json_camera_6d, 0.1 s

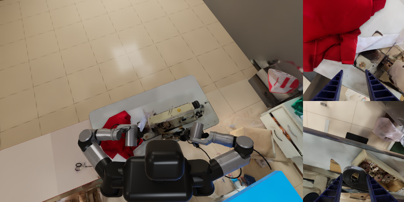R 249 275 1244, -7 30 95, -76 60 -24, 44. L -127 253 1156, -9 19 98, 53 -82 21, 43. Camera 1340, -1 -39 -92
{"right": {"position": [0.249, 0.275, 1.244], "rotation": [0.648, 0.738, -0.187, -0.759, 0.604, -0.243], "gripper": 0.044}, "left": {"position": [-0.127, 0.253, 1.156], "rotation": [-0.846, -0.533, 0.030, 0.527, -0.825, 0.206], "gripper": 0.043}}

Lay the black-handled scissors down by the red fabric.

{"right": {"position": [0.196, 0.295, 1.235], "rotation": [0.659, 0.730, -0.179, -0.748, 0.613, -0.253], "gripper": 0.020}, "left": {"position": [-0.089, 0.288, 1.156], "rotation": [-0.986, -0.162, 0.040, 0.166, -0.929, 0.331], "gripper": 0.042}}
